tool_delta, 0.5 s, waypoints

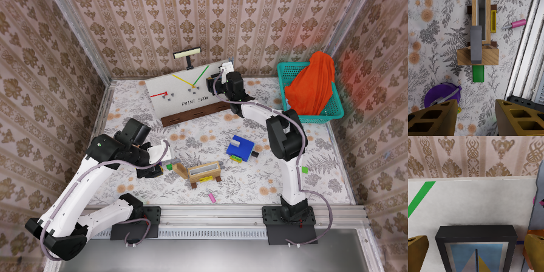R 55 760 740, -30 27 91, 95 1 31, 91. L -174 722 297, 37 91 17, 27 7 -96, 34. Camera 949, -2 87 49, 100 3 0

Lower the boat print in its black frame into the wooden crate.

R490500514500497499501 L500500500500500500501
